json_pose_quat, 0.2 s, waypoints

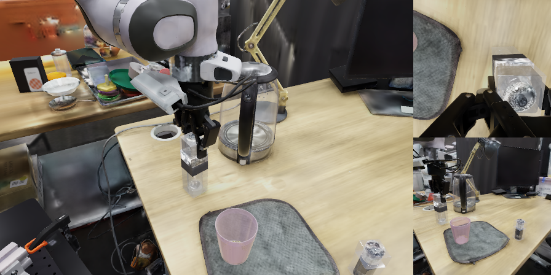R 457 -43 125, -2 -2 -100, 18 98 -2, 45. Camera 106 -415 511, 59 57 -57, 69 -72 0
{"arm": {"position": [0.457, -0.043, 0.125], "rotation": [0.008, -0.092, -0.996, 0.012], "gripper": 0.045}}

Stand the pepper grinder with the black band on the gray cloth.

{"arm": {"position": [0.456, -0.040, 0.125], "rotation": [0.000, -0.087, -0.996, 0.000], "gripper": 0.005}}
